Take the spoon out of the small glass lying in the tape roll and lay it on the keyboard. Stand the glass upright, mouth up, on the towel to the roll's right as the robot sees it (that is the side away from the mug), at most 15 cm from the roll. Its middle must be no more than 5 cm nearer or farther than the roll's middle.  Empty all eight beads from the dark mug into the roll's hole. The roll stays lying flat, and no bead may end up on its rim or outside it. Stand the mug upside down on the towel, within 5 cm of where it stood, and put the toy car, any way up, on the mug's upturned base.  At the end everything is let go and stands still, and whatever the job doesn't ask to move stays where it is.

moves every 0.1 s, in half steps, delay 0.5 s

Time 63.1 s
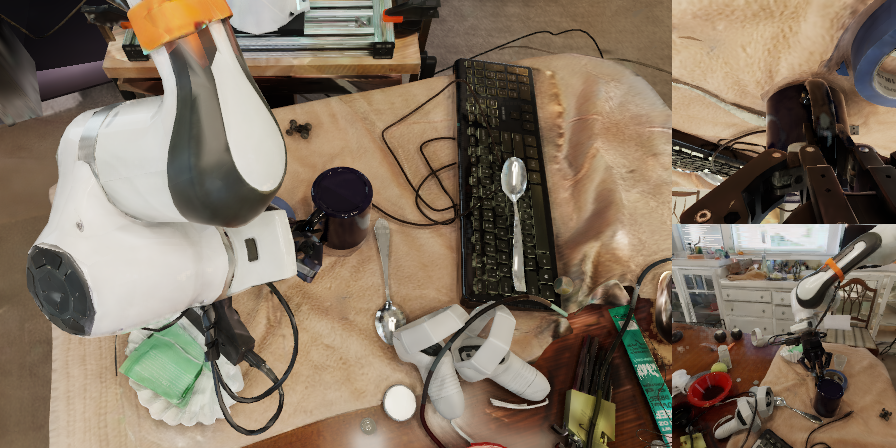C563 R490647319547572551426500568017e443526380

R500500506
R497500505
R497500505
R496500504
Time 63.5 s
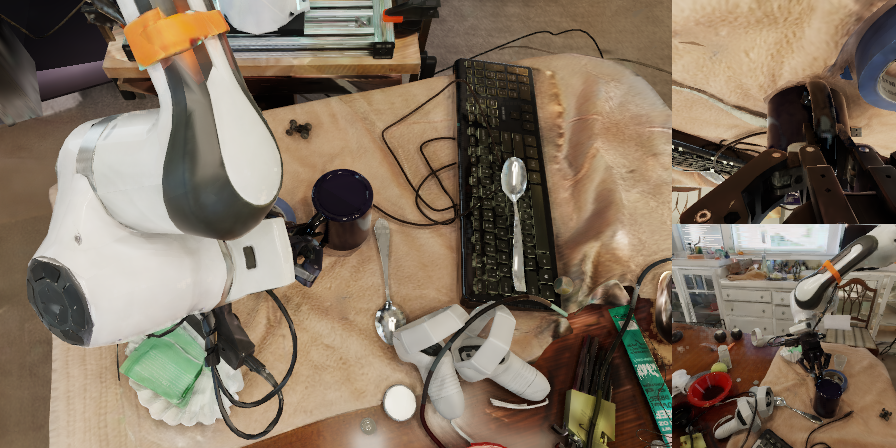C563 R491648319547572551426500568017e443527379

R496500504
R496500504
R497500505
R497500505
R497500505500500500533
R497500505500500500533
R496498504500500500533
R499494496497500500523
R487472477496502501513
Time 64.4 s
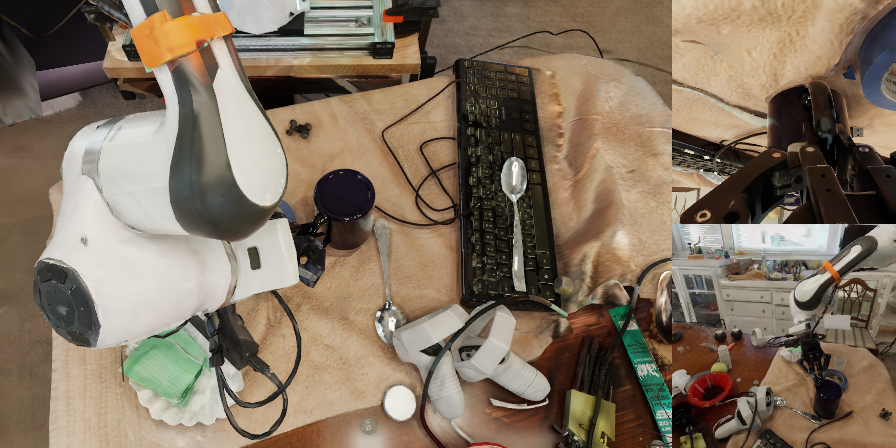C563 R491648319547572551426500568017e444527379

R477454462
R475432472494512514500
R477418489492520524500
R486428520492528534500
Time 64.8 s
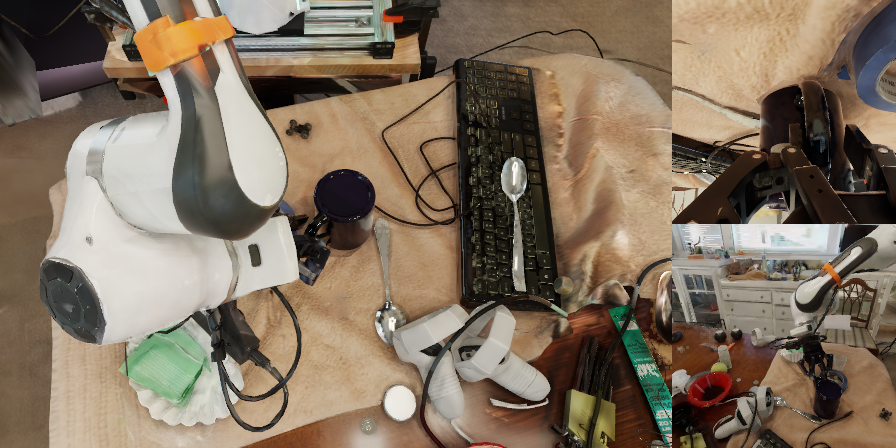C563 R490649321547571553426499567048e443526379

R499444547491534541500
R506464567489538545500
R510480577486540547500
R511486581486542547500
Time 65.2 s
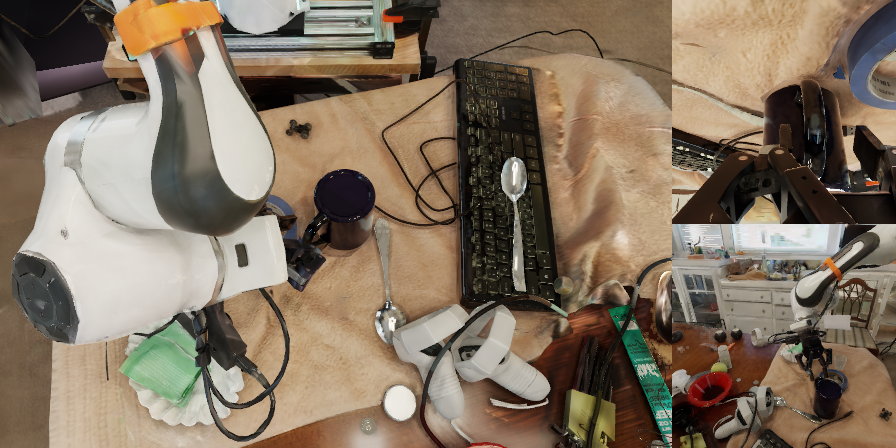C563 R487644317546574549428499570050e444523382

R509488583486542547500
R507488583485542546500
R504488580483542547500
R501490577482542549500
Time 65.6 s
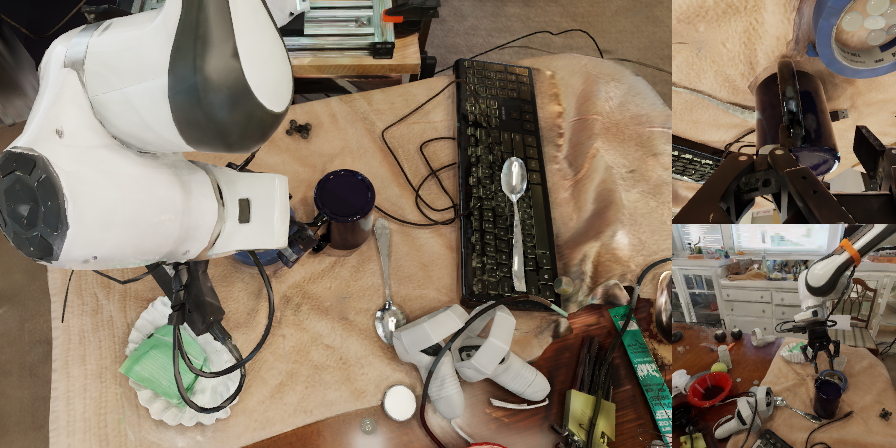C563 R487638325537585538442489581050e450510395

R501490577482540549500
R500492575482538549500
R501490574482538549500
R500490569482538549500
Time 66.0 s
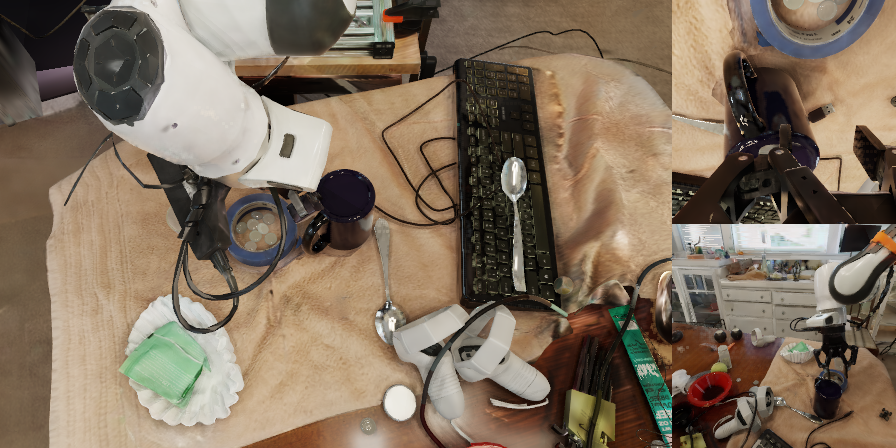C563 R489638336524593528461483591050e458501409

R502488568479538548500
R503488564479538548500
R504488561477538547500
R504490558477538547500
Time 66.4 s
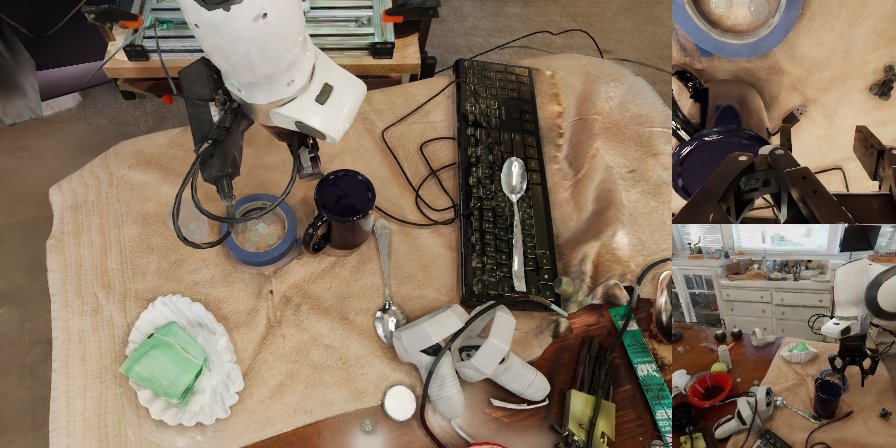C563 R489638347510597522480481596050e464496421

R504492558477536547500
R502492538482526534500
R500500530485524532500
R496506520487522528500
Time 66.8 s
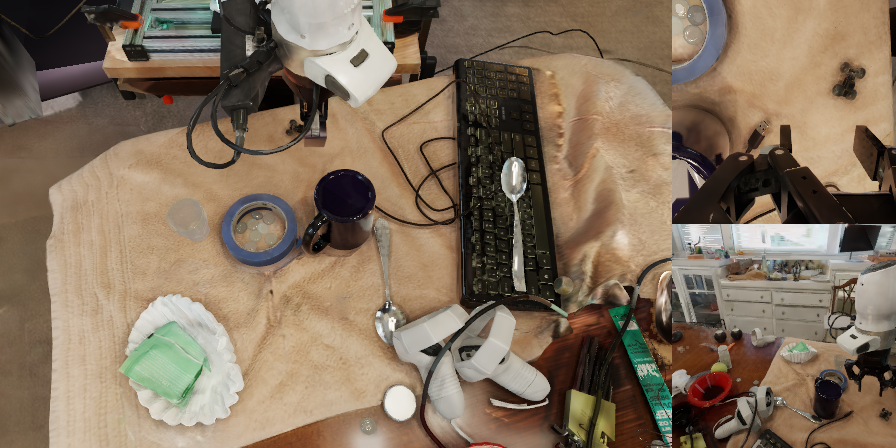C563 R490638360489598516504484599050e469494433

R498514515489520526500
R501512510489516521500
R501516501494512514500
R503516495495508510500
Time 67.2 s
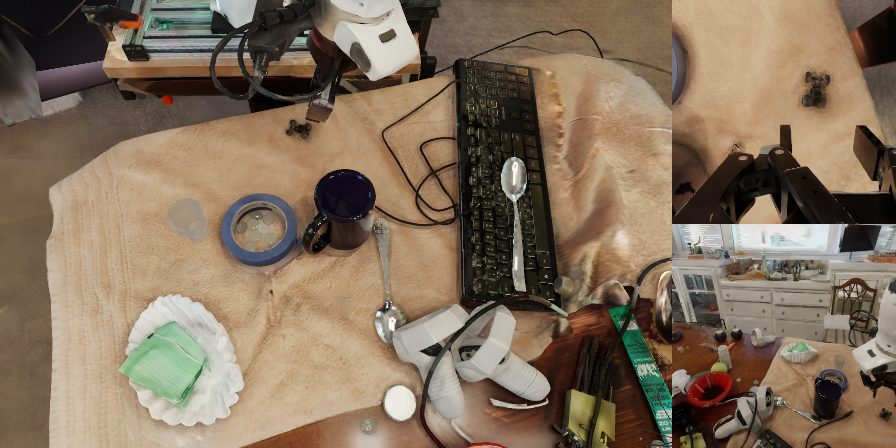C563 R490639368476596513517492598050e472494438

R502516490497506505500
R505518488496504504500
R508518488496504504500
R509518486494502502500
